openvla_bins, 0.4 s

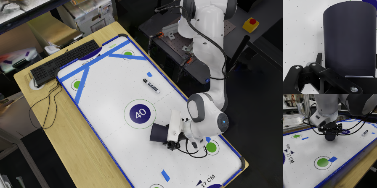R 118 202 1123, -54 28 79, 20 -87 44, 88. Camera 1210, 0 -46 -89

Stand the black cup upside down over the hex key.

129 128 128 129 128 128 255
